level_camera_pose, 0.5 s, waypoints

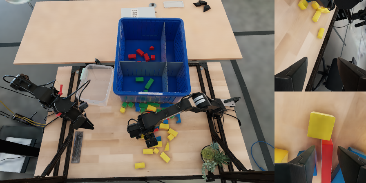R 47 992 210, 0 100 0, -30 0 95, 27. L -238 804 202, 71 57 -41, 34 -79 -52, 40. Camera 1026, -1 90 44, 100 1 0
R512748302500600500470500595027 L440701301571557459534421448040

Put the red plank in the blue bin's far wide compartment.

R512750302500600500470500595000 L440701301571557459534421448041
